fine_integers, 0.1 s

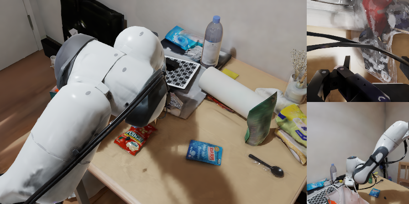R 657 217 75, 13 2 -99, 11 -99 -1, 79. Camera -8 -330 971, 54 44 -72, 64 -77 0
65662,21727,7533,-31150,-1765,-2009,7931

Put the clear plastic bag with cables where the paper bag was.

66493,21888,5414,-31214,-1742,-2164,7952
